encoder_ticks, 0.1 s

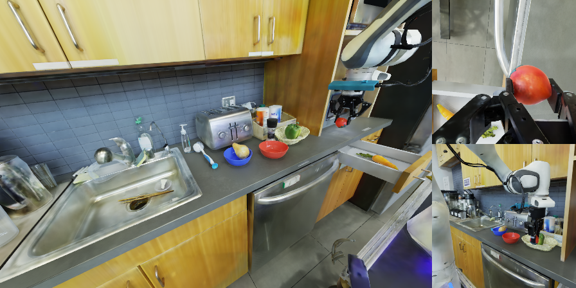R joints -22 -14 -12 -147 1 134 51, 361 -233 295, 3 5 -100, 100 6 3, 41. Camera 76 559 538, 82 -38 -43, -46 -88 -11
1794,1893,1911,376,2056,3571,2630,41

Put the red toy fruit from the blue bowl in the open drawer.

1744,1938,1855,390,2024,3593,2563,0
